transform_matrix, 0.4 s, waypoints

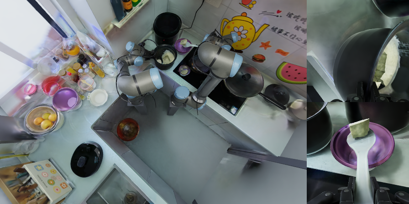R 499 -398 152, 27 69 -67, 91 -42 -7, 26. L 382 37 141, 24 -60 -77, 29 -71 64, 14. Camera -352 -19 1207, 26 4 -97, 4 -100 -3
right matrix: 0.323 0.907 0.270 0.499 0.589 -0.415 0.693 -0.398 0.741 -0.065 -0.668 0.152; gripper: 0.026
left matrix: 0.926 0.290 0.242 0.382 0.378 -0.708 -0.596 0.037 -0.001 0.643 -0.766 0.141; gripper: 0.014

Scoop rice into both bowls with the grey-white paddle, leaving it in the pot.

right matrix: 0.319 0.907 0.273 0.502 0.608 -0.418 0.675 -0.396 0.727 -0.049 -0.685 0.141; gripper: 0.000
left matrix: 0.926 0.291 0.242 0.382 0.378 -0.708 -0.596 0.038 -0.002 0.643 -0.766 0.141; gripper: 0.000
